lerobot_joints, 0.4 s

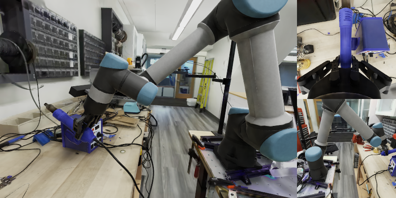R joints -178 -69 110 -158 -97 13, 642 123 142, 44 -10 -89, -22 -98 0, 36. Camera 394 575 375, 4 -98 -20, -100 -5 6
{"j1.pos": -178.5, "j2.pos": -68.7, "j3.pos": 110.3, "j4.pos": -157.8, "j5.pos": -96.6, "j6.pos": 12.6, "grip.pos": 42}

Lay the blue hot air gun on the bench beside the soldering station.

{"j1.pos": -178.2, "j2.pos": -68.4, "j3.pos": 109.8, "j4.pos": -156.4, "j5.pos": -96.1, "j6.pos": 13.0, "grip.pos": 0}
